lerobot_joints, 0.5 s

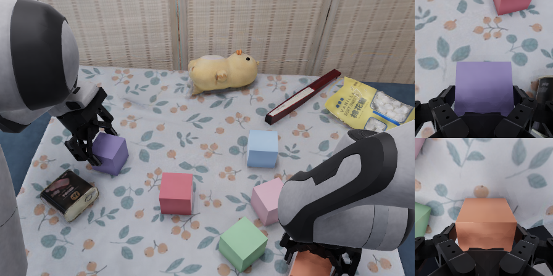R joints 23 -6 -10 -170 15 151 -24, 256 -174 49, -23 10 -97, -38 -93 0, 82. L joints 2 28 12 -118 -36 127 100, 530 304 48, -11 -42 -90, -97 25 0, 82. Camera -56 23 804, 65 3 -76, 6 -100 1
{"right_j1.pos": 22.8, "right_j2.pos": -6.2, "right_j3.pos": -9.7, "right_j4.pos": -169.7, "right_j5.pos": 15.1, "right_j6.pos": 150.8, "right_j7.pos": -23.9, "right_grip.pos": 97, "left_j1.pos": 2.0, "left_j2.pos": 28.4, "left_j3.pos": 12.3, "left_j4.pos": -118.0, "left_j5.pos": -36.3, "left_j6.pos": 126.6, "left_j7.pos": 99.6, "left_grip.pos": 96}

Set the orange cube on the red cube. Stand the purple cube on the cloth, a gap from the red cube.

{"right_j1.pos": 21.9, "right_j2.pos": -9.8, "right_j3.pos": -9.6, "right_j4.pos": -170.2, "right_j5.pos": 12.6, "right_j6.pos": 148.1, "right_j7.pos": -21.9, "right_grip.pos": 29, "left_j1.pos": 2.0, "left_j2.pos": 26.4, "left_j3.pos": 12.4, "left_j4.pos": -118.8, "left_j5.pos": -35.7, "left_j6.pos": 125.7, "left_j7.pos": 99.0, "left_grip.pos": 29}
